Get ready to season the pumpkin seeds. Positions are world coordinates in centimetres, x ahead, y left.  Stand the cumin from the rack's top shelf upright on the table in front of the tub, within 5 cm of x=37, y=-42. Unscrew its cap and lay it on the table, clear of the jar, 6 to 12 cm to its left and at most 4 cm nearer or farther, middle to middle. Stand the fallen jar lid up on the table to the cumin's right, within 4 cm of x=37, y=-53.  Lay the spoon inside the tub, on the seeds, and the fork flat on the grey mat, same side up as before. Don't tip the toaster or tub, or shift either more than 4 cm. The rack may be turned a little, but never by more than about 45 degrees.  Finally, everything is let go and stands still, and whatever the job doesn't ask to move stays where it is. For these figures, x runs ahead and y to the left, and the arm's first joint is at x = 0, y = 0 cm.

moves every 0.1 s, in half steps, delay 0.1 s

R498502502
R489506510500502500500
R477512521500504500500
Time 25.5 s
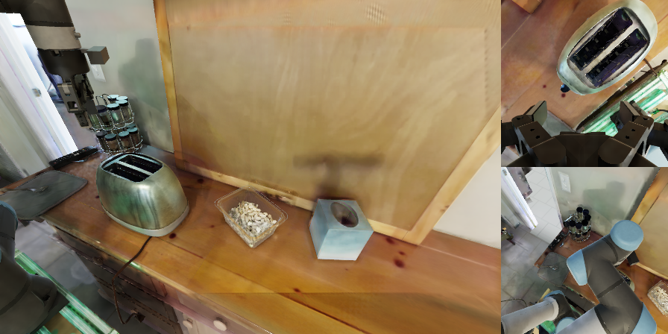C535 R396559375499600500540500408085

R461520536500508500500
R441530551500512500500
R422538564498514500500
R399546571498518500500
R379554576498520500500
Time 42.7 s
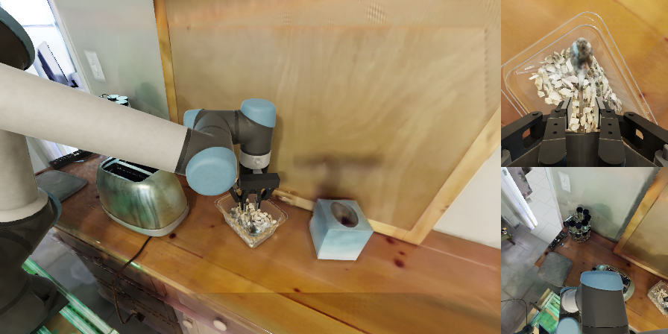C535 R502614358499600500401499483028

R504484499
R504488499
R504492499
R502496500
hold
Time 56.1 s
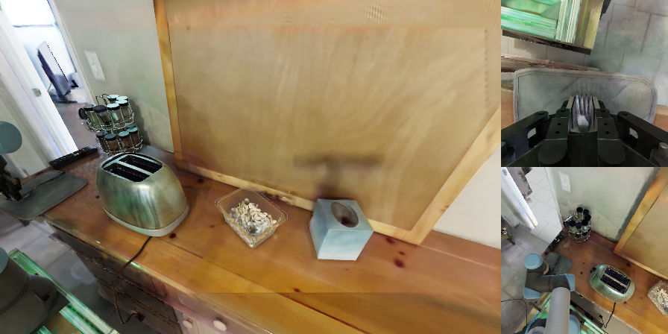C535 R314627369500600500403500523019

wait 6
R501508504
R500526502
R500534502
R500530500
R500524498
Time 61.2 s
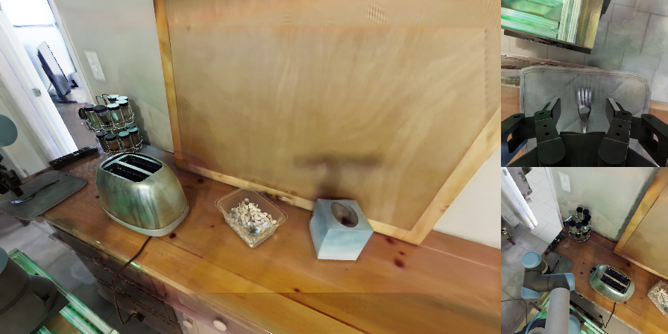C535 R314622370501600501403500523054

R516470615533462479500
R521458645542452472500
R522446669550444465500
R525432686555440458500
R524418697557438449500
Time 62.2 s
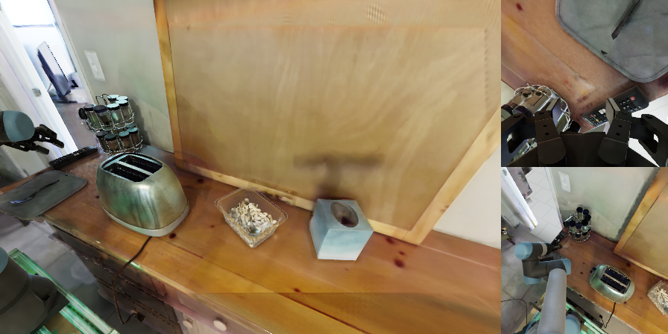C535 R321605417526581552411541480054

R517382631549470430500
R515390607543478433500
R514400585538486438500
R513414565533492445500
R511428547526496454500
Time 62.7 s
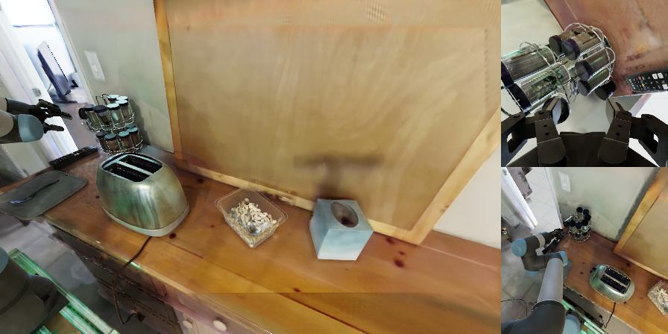C535 R324588436540554574435574482054

R508444531521498463500
R507460521514500474500
R504474512510500484500
R501484508505500491500
R499490504
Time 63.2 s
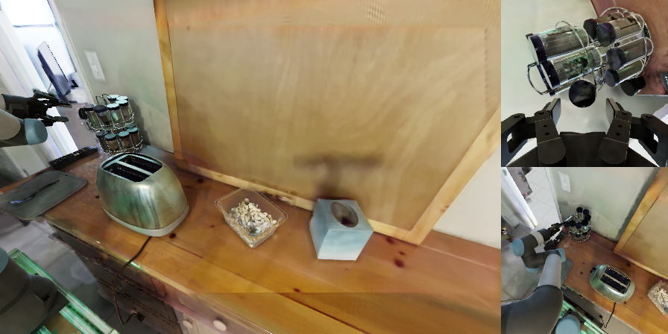C535 R325581441547538579450586489054

R499492504
R498494502
R498494502
hold
hold
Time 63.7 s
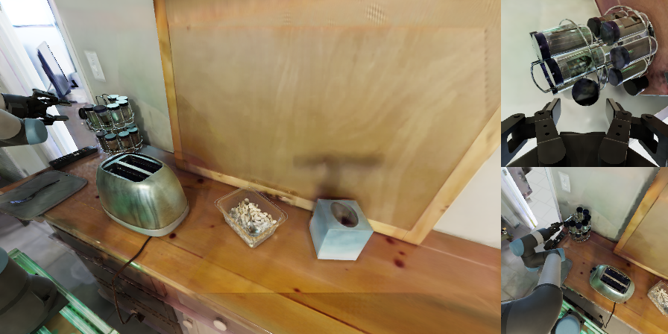C535 R325580441548537580451586490054

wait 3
R505508509
R511512519
R516516526
R521520533
R523522537
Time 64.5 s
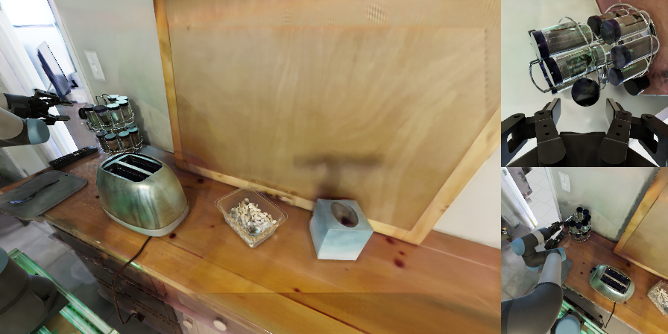C535 R326581443548537580451586490054

R524522539
R521520535
R518518530
R516514526
R513512520
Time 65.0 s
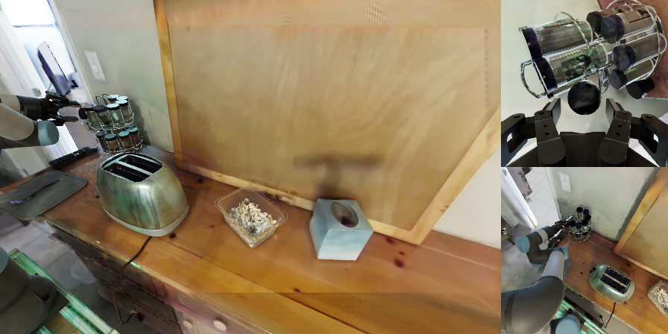C535 R329584448548537580451586489054

R510510517
R510508513
R508506511
R507504507500500500460
R505504505500500500460
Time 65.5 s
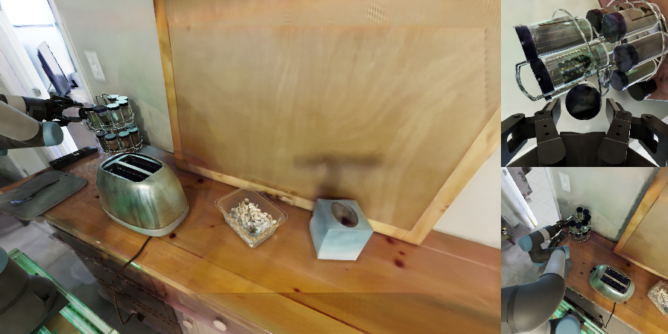C535 R330585450548537580451586490054

R505502503500500500460
R503502504
R502502502500500500460
R502502502500500500460
R502502502500500500460
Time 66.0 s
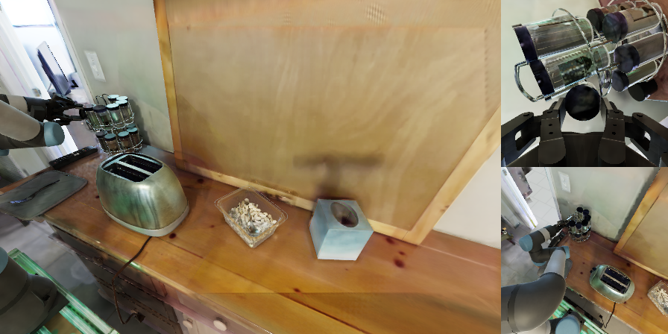C535 R330585451548537580451586490041

R502502500500500500460
hold
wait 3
R500490500
R498478500
R498476500
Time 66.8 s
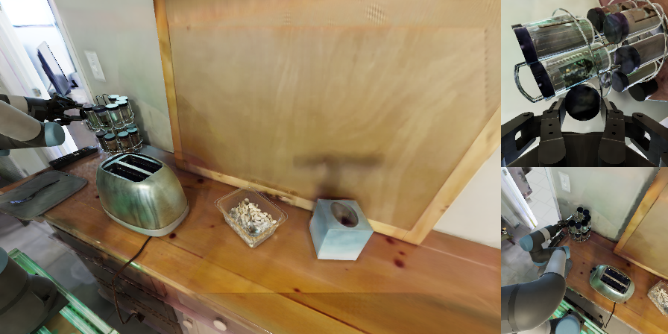C535 R331585451548537580451586489041

R493468495
R490462489
R486456484
R483452480
R481450478
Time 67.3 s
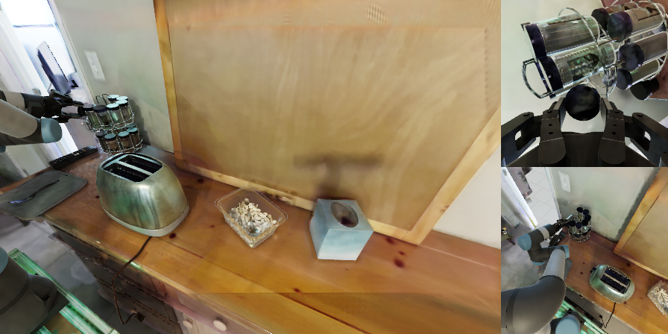C535 R330582450548537579451586489041

R481448478
R481448478
R481452480
R486462486
R488472490
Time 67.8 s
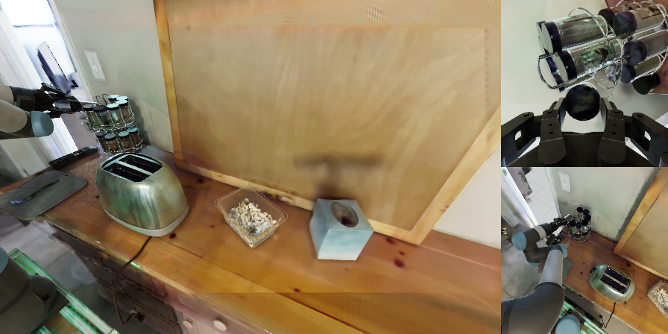C535 R328576447548537579451587489041

R493480495
R495486497
R496488499
R496488499
R496490499
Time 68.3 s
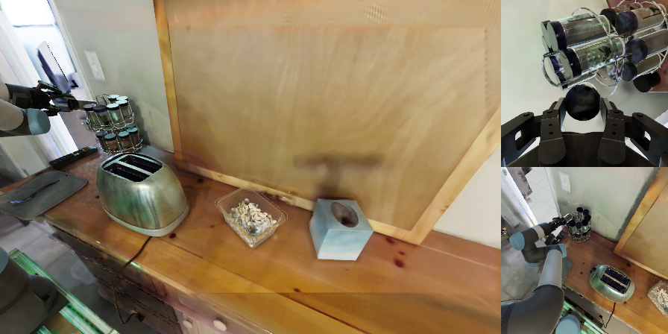C535 R327574446548537579451587489041

R498492498
R498496500
hold
hold
hold
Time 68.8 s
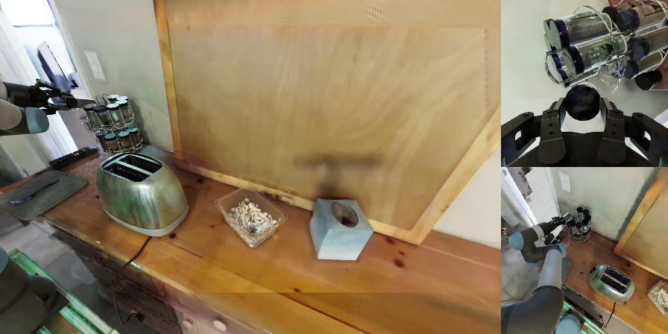C535 R326573446548537580451586490041

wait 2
R497486490
R485446464498494500490
R469394428496488499490
R461348384494482499490
R460324350492478499490
R467328337492478499490
R477362354494480499490
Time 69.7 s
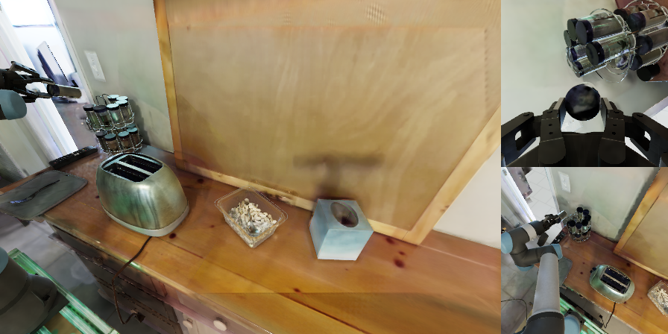C535 R322556434543538582452586485041

R487408395496486499490
R494448432498492498490
R497476464
R499492482
R499500492
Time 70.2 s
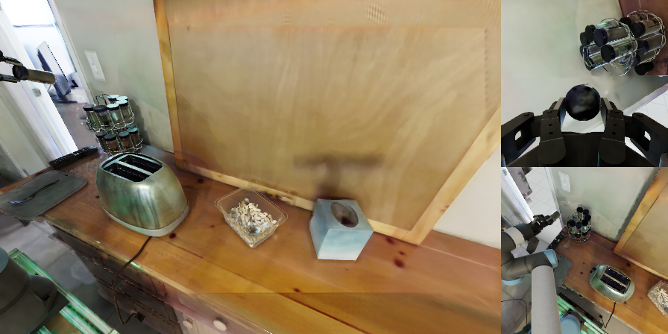C535 R320541420537539584453586480041

R499504496
R500504498
R500504498
hold
hold
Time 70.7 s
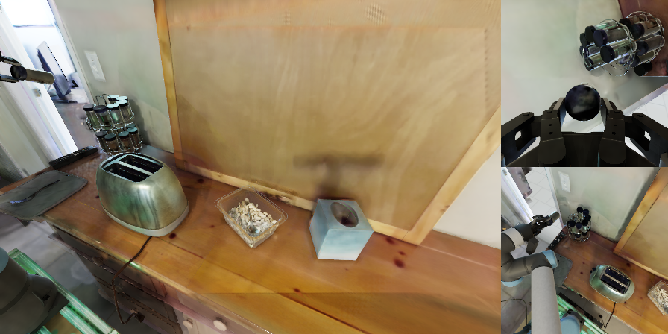C535 R320541419537540584454586480041

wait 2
R508498503
R530496510500506500490
R564494521498514500490
R605490531498524500490
R653486539498534500490
R700480540498544498490
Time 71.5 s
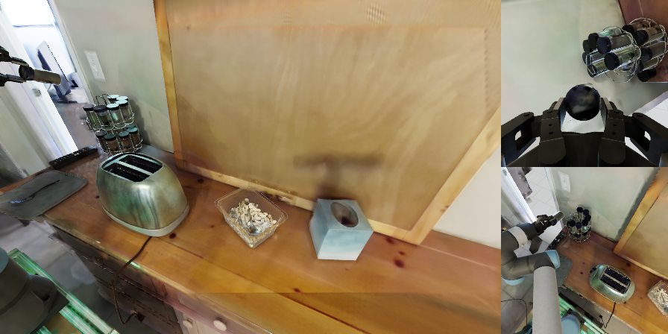C535 R326541420542540582453586481041

R744474536498554498490
R782470522496564499490
R728474512498552498490
R751472492496556499490
R774470469496562499490
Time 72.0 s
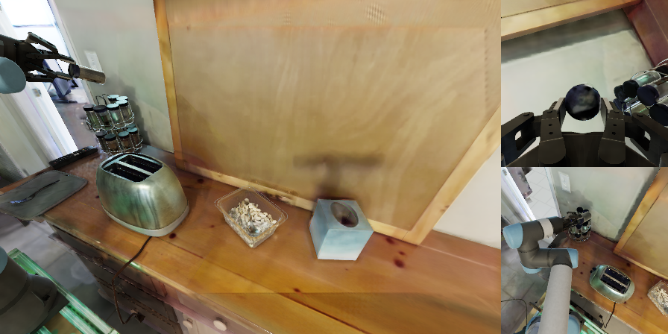C535 R361539425562541567450587493041

R722474468498550498490
R752470442496558499490
R776468412496564501490
R723474422498552500490
R747470390496560501490
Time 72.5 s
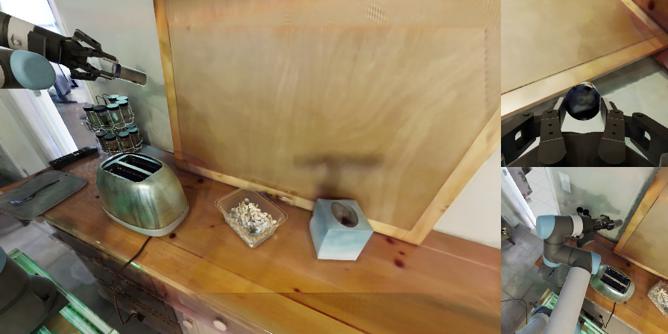C535 R394536421578542547451587504041

R758468356496566501490
R707472378496554501490
R720470343496562501490
R720468313496566501490
R672474344498552500490
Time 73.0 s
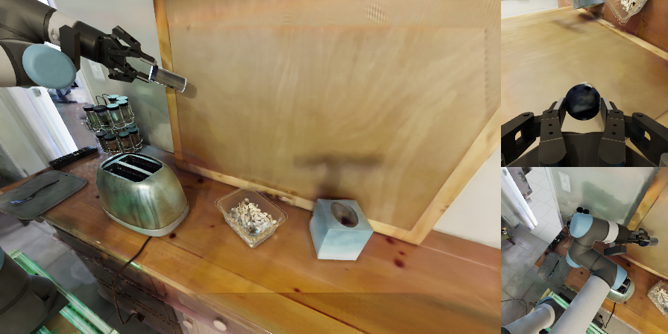C535 R433532401589543517454587518041

R674472316496558501490
R666470292496560503490
R628474332498548500490
R625474311498552502490
R611474300498552502490
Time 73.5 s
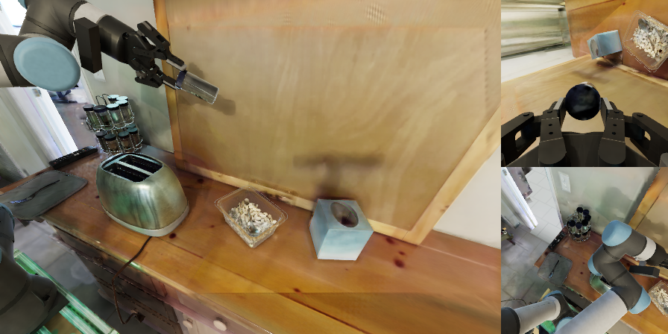C535 R459529373589544489461587529041

R603472289498554502490
R589474289498554502490
R571476306498548502490
R554478337498540500490
R535482380498528500490
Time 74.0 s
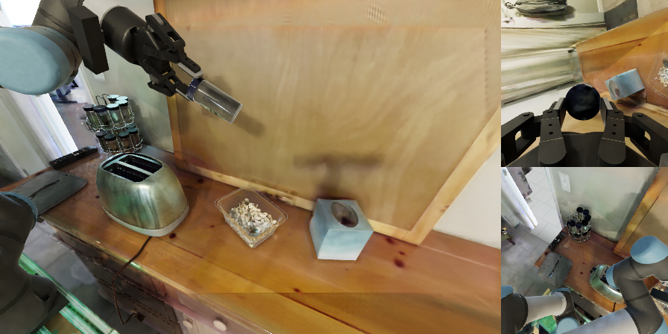C535 R473526346583545467468587537041

R521486422500518500490
R512490454500510500490
R507492477
R503492490
R501494494
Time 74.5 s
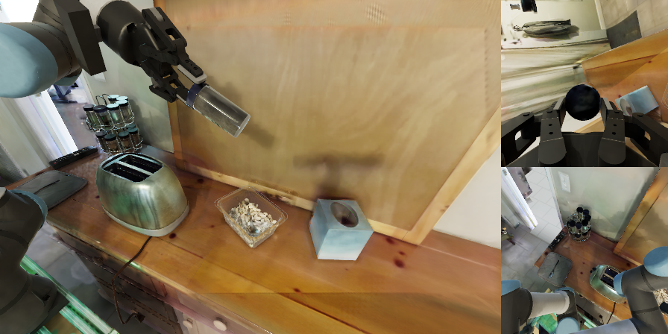C535 R477524332578545457472587540041

R502494498
R502494498
R502496500
hold
hold
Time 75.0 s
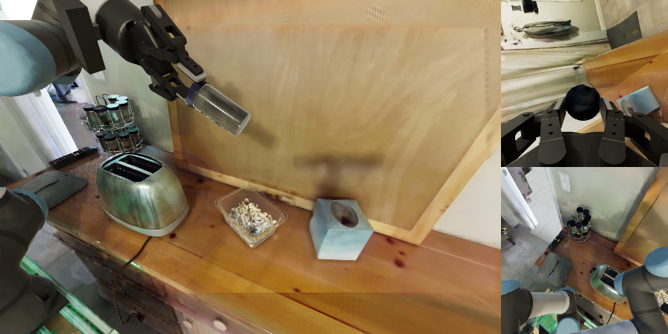C535 R478524331578545457472587540041

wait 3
R510512503501500504490
R544540510500498516490
R587584516501496534490
R636638519504496556490
R674698518509494576490
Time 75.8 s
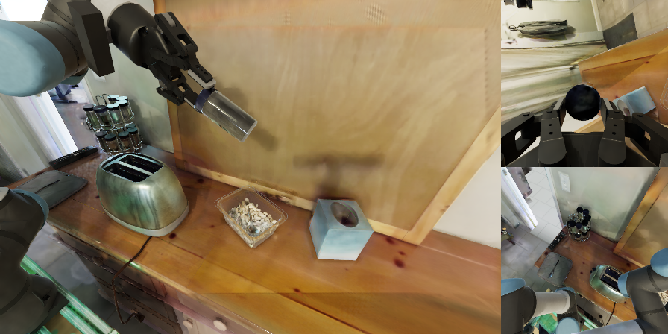C535 R481526332577548457469586540041

R643670512509496565490
R652714505515498577490
R650752493522502586490
R618708489518502570490
R612742480526506581490
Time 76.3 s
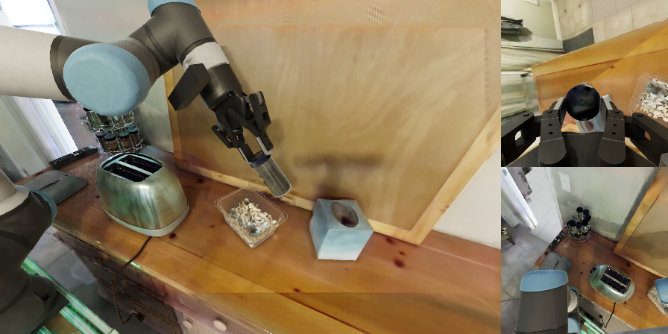C535 R506557334552577463437564543041

R599760472532510584490
R573708475526510569490
R560720469531514572490
R546710467532516568490
R534694469531518564490
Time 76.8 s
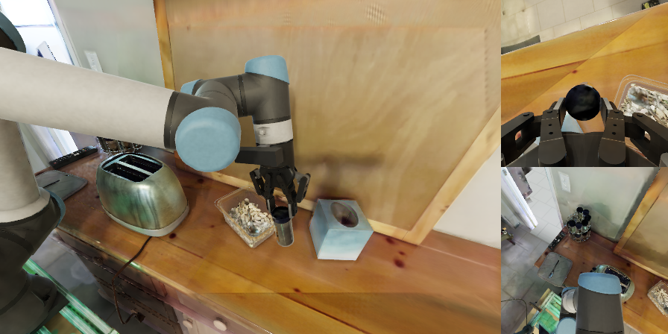C535 R520591331516595474420529553041

R523658475528516553490
R514608482519512536490
R507566489511508521490
R503536493506504511490
R501518496503502506490
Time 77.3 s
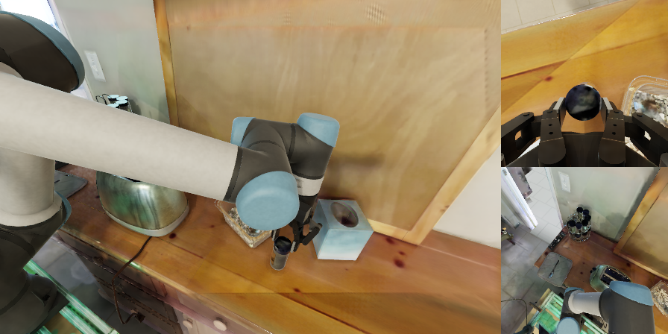C535 R523612327492599485420503561041

R500510498
R498508498
R498508498
R498508498
R498508498
R498508498
R498508498
R498508498
R498508498
R498508498
R498508498500500502514
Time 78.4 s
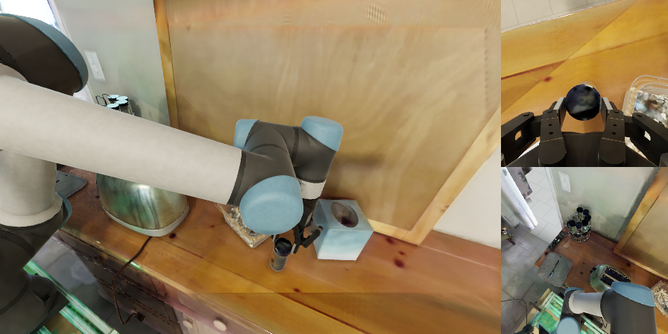C535 R524613327490599486421501561041

R498508498500500502510
R498508498500500502510
R498508498500500502510
R498508498500500502508
R498508498
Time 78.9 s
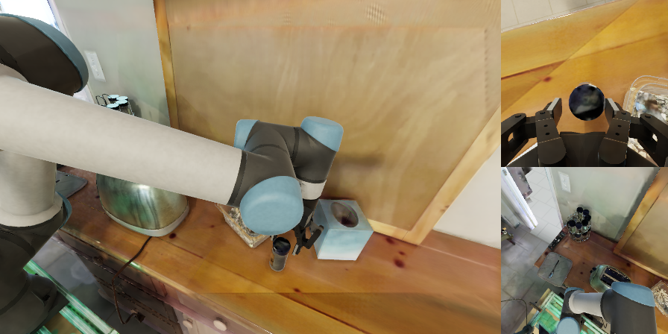C535 R524613327490599486421500561052

R498506500
R498504500
hold
hold
hold
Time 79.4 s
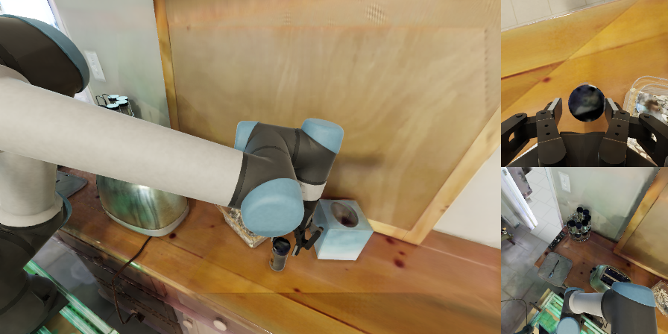C535 R524614327489598487421500561051

hold
R500488500
R500476500
R500464500
R502452500
R502446500
R504452499
R504464499
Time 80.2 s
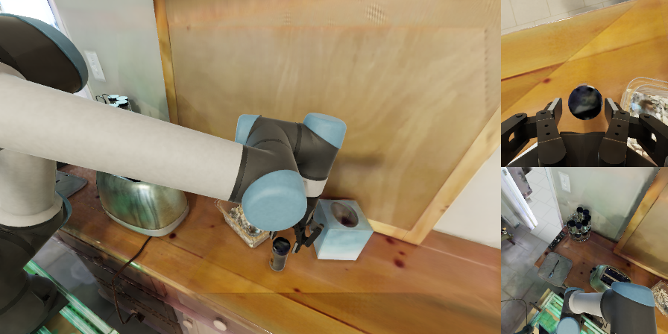C535 R523610327488598487421499561051

R504472499
R504480499
R504484499
R504486499
R504488499
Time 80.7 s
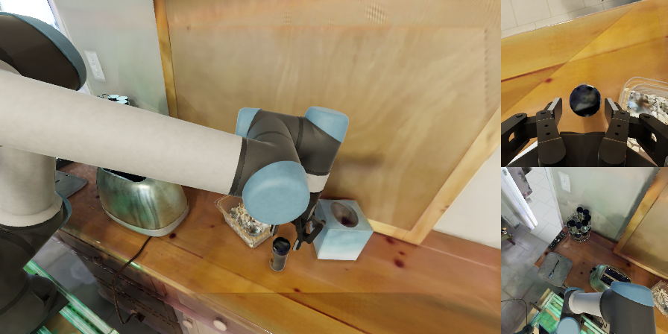C535 R523608327488598487421499561051

R502490500
R502494500
hold
hold
hold
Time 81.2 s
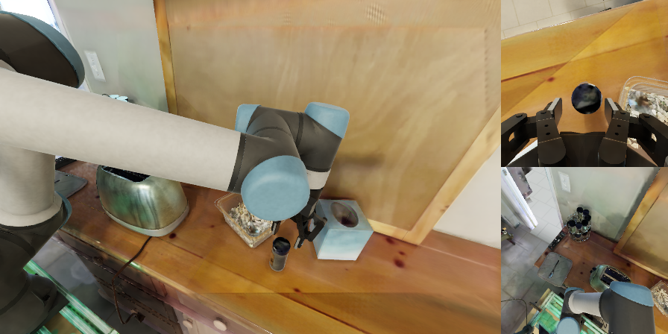C535 R524606327489599487421500561051

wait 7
R489496520500496500500
R458478575502484500500
R409454652504468499500
R341424733506448497500
R357432704506454497500
R296418743508438497500
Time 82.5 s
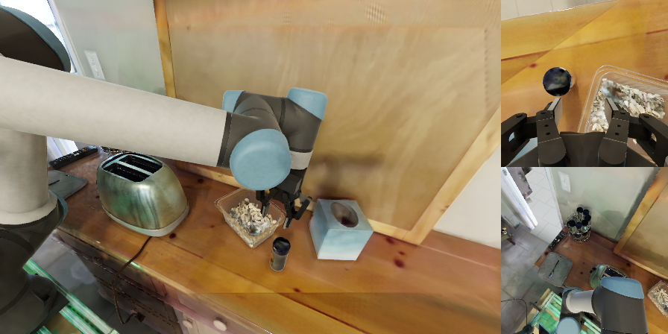C535 R518603338491599487416499555051

R338438681506452499500
R274426712508438499500
R318444657506452499500
R251434681508438499500
R303450633506452499500
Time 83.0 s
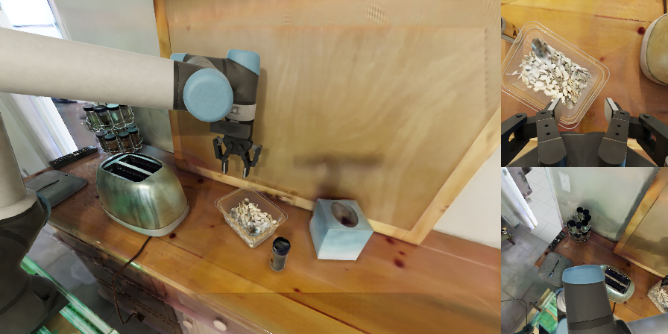C535 R490592370495599488404499528051

R242444644506440499500
R299458603506454499500
R252456602506444501500
R310468571506458501500
R283468565506452501500
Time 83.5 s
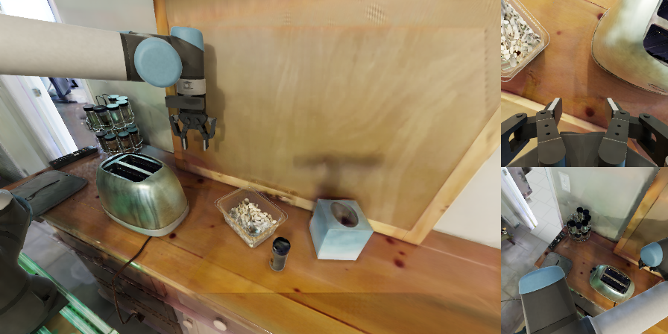C535 R454584392499600491400499498051

R285472551506452501500
R312476539504458501500
R362484524504468499500
R413490512502480500500
R452496505502490500500
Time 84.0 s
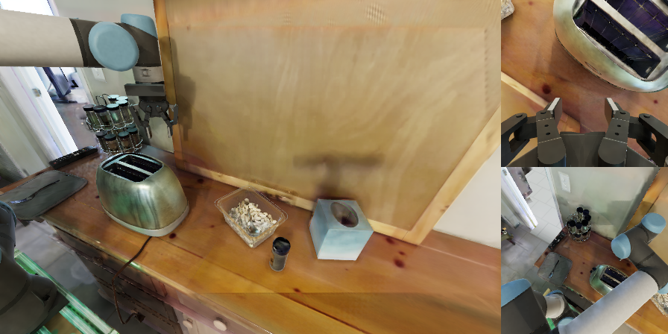C535 R426580400500600493403499477051

R476498501
R486500502
R492500501
R494500501
hold
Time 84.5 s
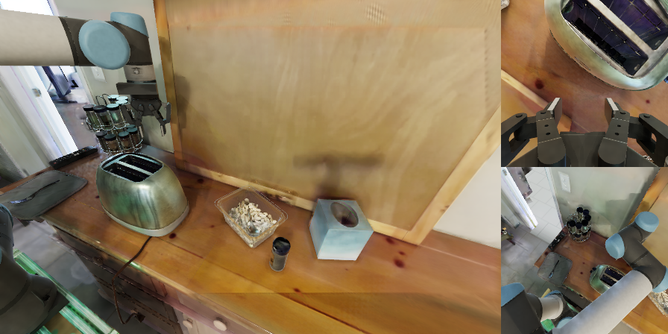C535 R422579400501600494404499473051

hold
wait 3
R494494515500494500500
R465484555500480500500
R421468612502460502500
R365452671504440501500
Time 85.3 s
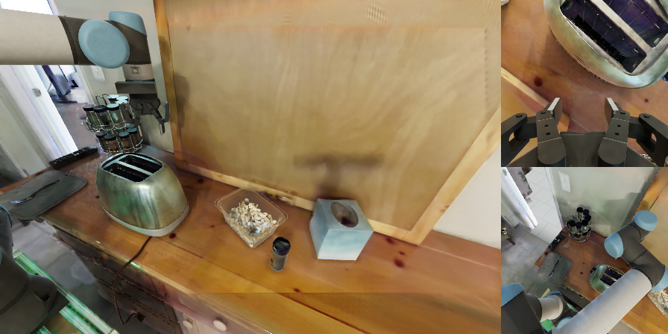C535 R420579403501600494404499471051

R306440711507422503500
R331452676507434503500
R293452679507428503500
R344466625505448503500
R314466627505444503500
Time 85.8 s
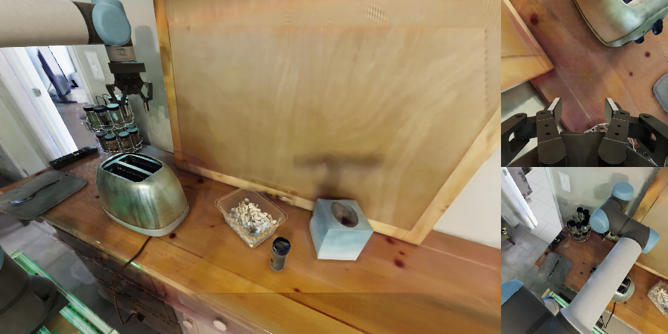C535 R396571429501600498419499441051

R308468616505444503500
R326474597502450502500
R368482569502464502500
R417490542500478502500
R455494523500488500500
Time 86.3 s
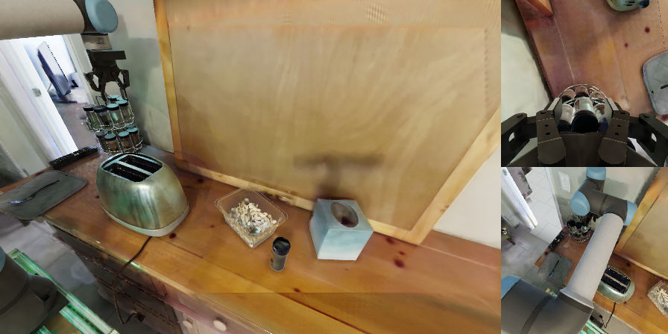C535 R372567444500600500436500423051

R479498511500494500500
R491500505
R496500503
hold
hold
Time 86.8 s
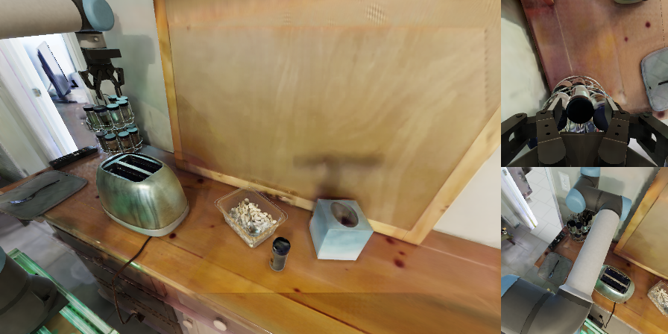C535 R367566446500600500440500420051

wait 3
R502512502
R503524506
R503536508
R503544510
R503538508
R503538504
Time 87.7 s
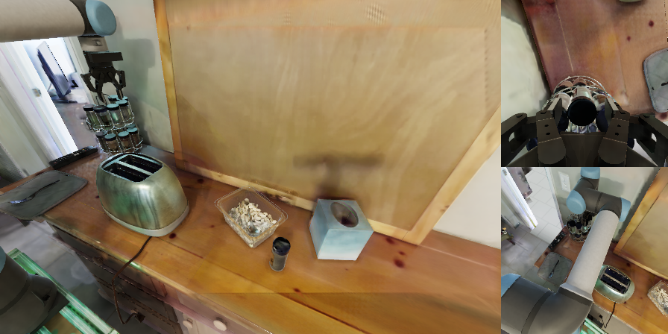C535 R367570447500600500441500420051

R502538502
R500536500
R500536500
R500530500
R500526498
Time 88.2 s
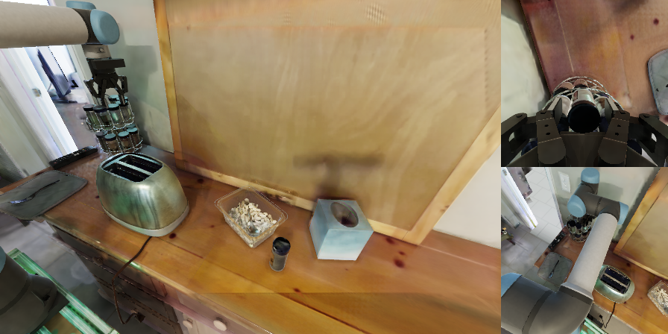C535 R367574448500600500441500420051

R496518501
R492514503
R491510505
R489506508
R491504505
